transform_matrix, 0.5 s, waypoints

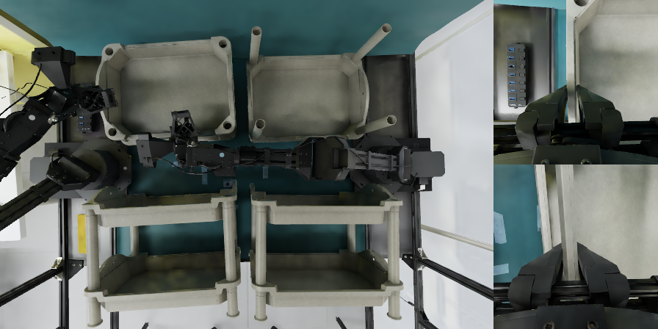R 105 186 121, 38 38 -84, 91 1 41, 9. L 203 383 171, 44 -4 -90, 4 -100 6, 12. Camera -14 5 857, 3 -3 -100, -2 -100 3
right matrix: -0.167 0.911 0.377 0.105 0.923 0.010 0.384 0.186 0.346 0.412 -0.843 0.121; gripper: 0.009
left matrix: 0.898 0.035 0.438 0.203 0.057 -0.998 -0.037 0.383 0.436 0.059 -0.898 0.171; gripper: 0.012

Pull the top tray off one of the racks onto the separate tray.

right matrix: -0.158 0.913 0.375 0.105 0.907 -0.015 0.421 0.190 0.390 0.407 -0.826 0.096; gripper: 0.000
left matrix: 0.903 0.046 0.426 0.203 0.041 -0.999 0.021 0.385 0.427 -0.001 -0.904 0.159; gripper: 0.000
